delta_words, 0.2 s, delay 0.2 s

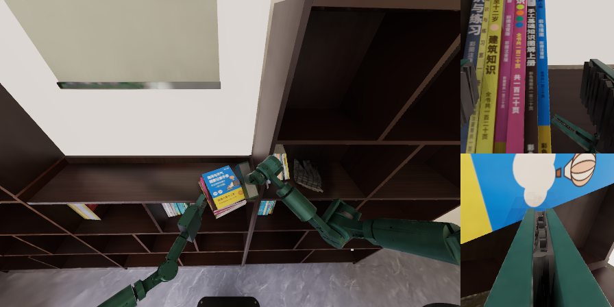R 60 634 509, -11 80 59, -29 -60 75, 0. L -127 677 422, 33 0 94, 1 -100 0, 60. Base. Camera 1117, 0 66 75, 100 -1 0

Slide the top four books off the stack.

R down 5 near 1 tipaway 0 L right 0 close 1 B500500500
